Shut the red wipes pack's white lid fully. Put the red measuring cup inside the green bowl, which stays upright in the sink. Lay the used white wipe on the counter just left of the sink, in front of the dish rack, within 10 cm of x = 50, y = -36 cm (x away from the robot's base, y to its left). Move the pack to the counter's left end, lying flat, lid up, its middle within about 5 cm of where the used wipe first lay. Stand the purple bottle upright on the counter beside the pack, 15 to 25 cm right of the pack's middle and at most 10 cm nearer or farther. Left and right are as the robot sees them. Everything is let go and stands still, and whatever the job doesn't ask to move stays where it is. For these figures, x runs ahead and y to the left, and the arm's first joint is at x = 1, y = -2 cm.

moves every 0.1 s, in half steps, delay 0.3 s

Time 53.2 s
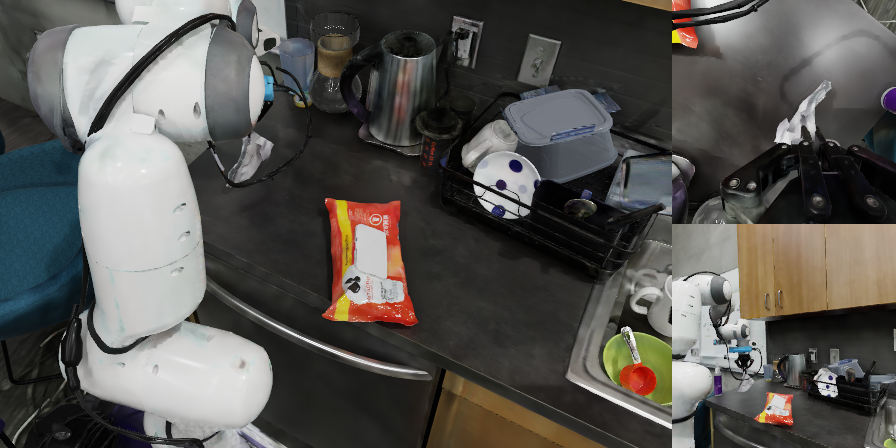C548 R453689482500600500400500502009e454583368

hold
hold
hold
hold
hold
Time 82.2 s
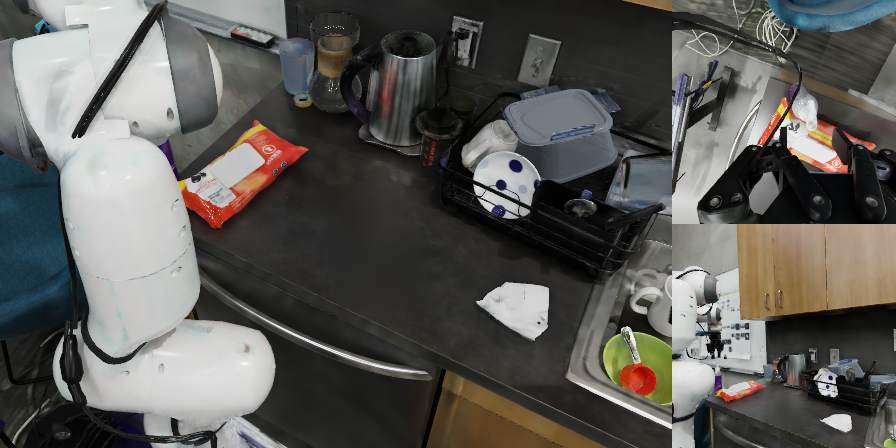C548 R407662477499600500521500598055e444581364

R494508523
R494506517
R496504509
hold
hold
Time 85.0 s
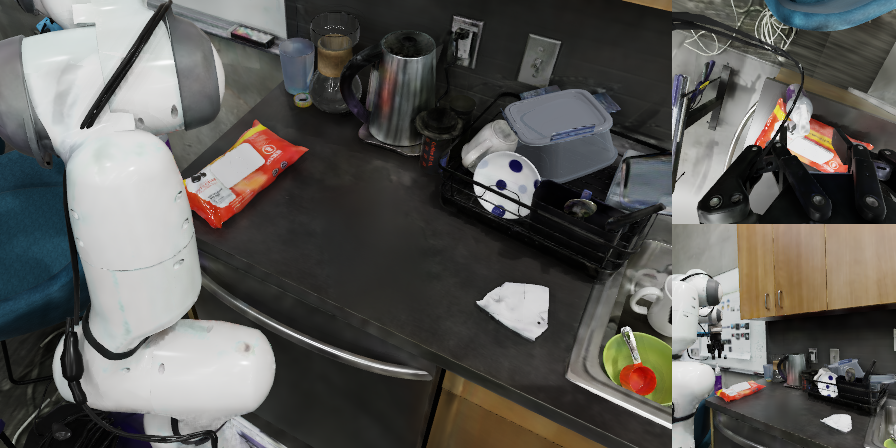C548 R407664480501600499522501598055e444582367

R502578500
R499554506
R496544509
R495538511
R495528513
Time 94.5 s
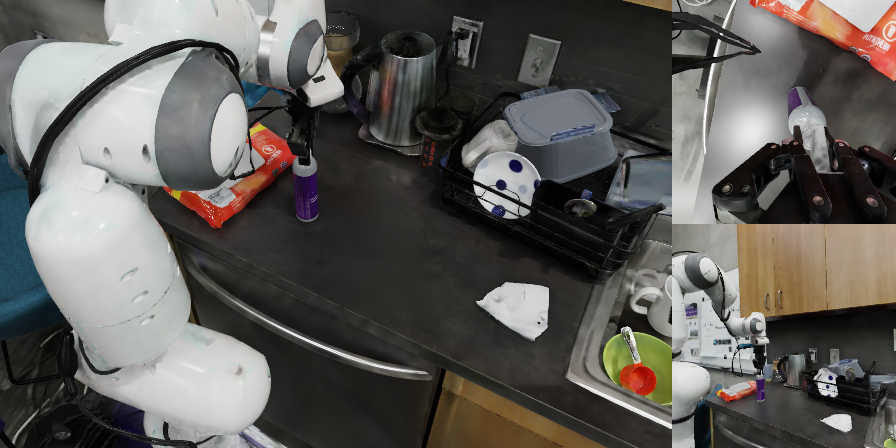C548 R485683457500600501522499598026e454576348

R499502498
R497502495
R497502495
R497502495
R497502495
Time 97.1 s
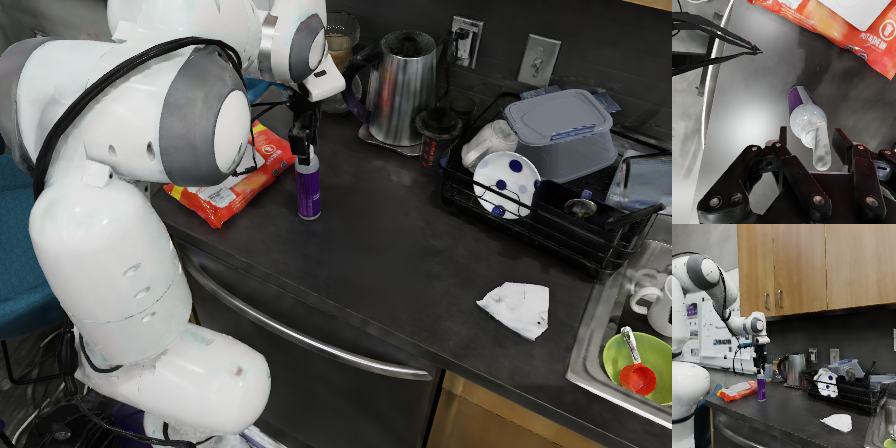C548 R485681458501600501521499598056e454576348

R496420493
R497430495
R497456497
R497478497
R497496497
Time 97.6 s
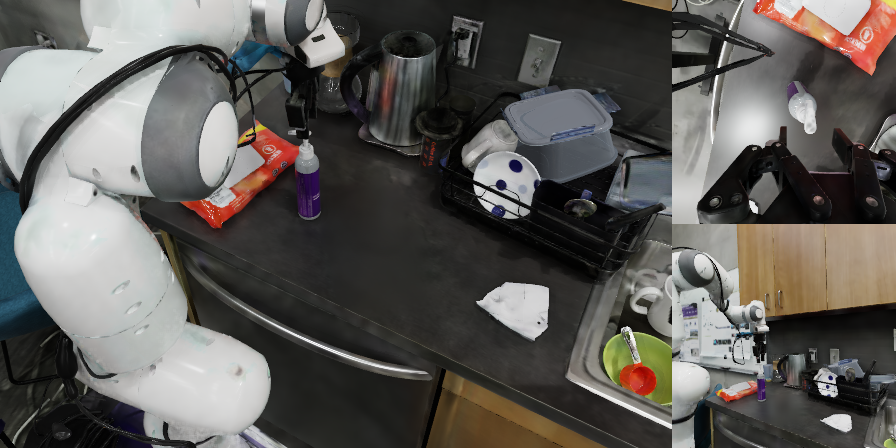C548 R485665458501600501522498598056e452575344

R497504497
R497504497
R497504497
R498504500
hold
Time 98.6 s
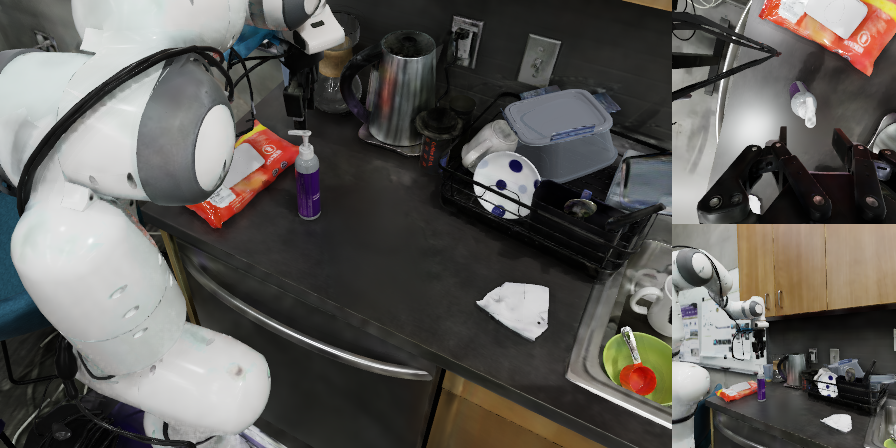C548 R485661457500600500521500598056e452575342

hold
hold
hold
hold
hold
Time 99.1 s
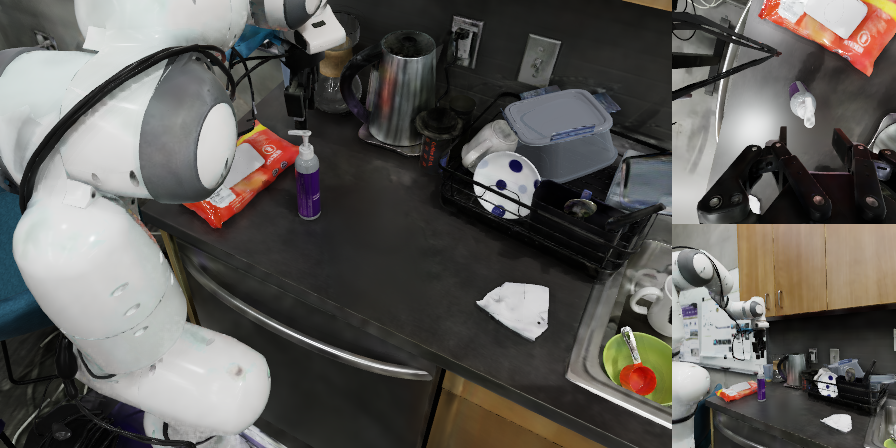C548 R485661457500600500521500598056e452575343

hold
hold
hold
hold
hold
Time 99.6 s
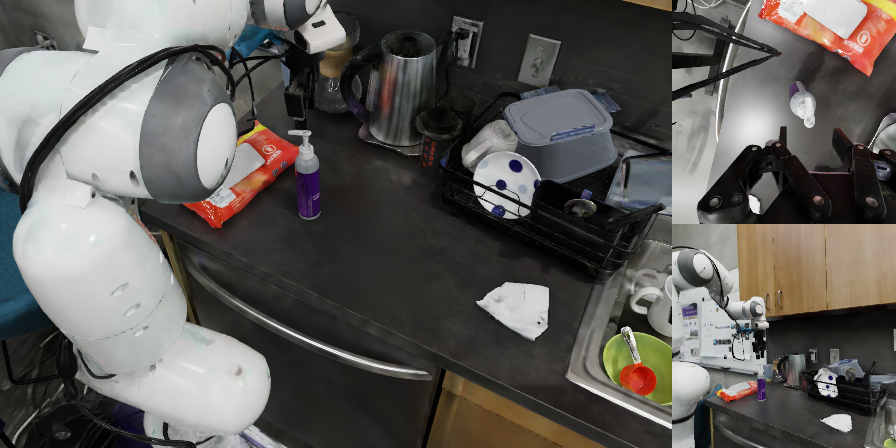C548 R485661457500600500521500598056e452575343

hold
hold
hold
hold
hold
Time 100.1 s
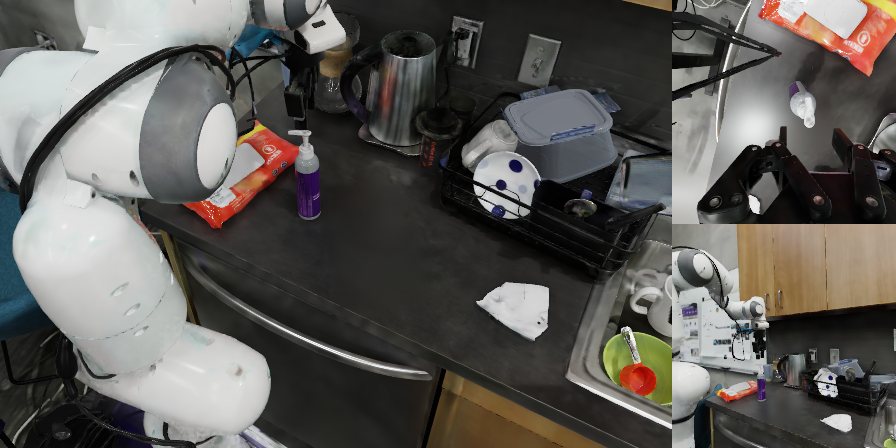C548 R485661457500600500521500598056e452575343

done
